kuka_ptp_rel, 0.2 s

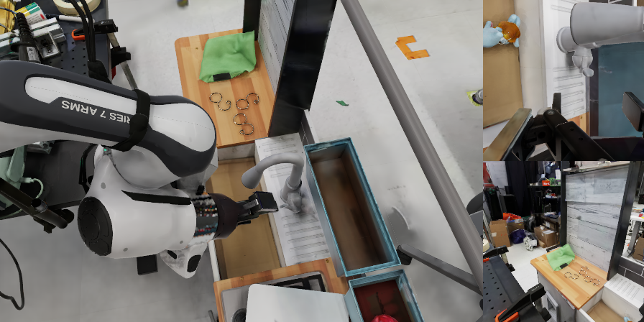R joints -70 65 40 -100 36 173 -7, 620 -353 300, 65 20 -74, 75 1 66, 66. Camera 549 -570 959, 7 45 -89, 99 -16 0

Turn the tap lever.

PTP_REL {A1 0.00, A2 -0.11, A3 -0.04, A4 -0.04, A5 0.19, A6 -0.10, A7 -0.12}
GRIP(65.9)
